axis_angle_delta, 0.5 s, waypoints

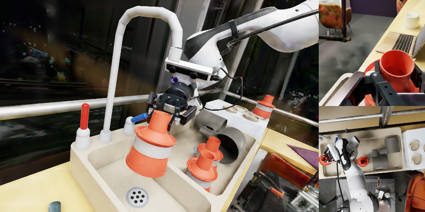R 531 323 270, -45 85 -27, 89 46 0, 47. Camera 313 576 428, 64 -69 -34, -66 -72 23

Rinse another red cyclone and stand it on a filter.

position: 0.5 0.3 0.0; rotation: 0.91 0.14 -0.38 0.6; gripper: 0.6
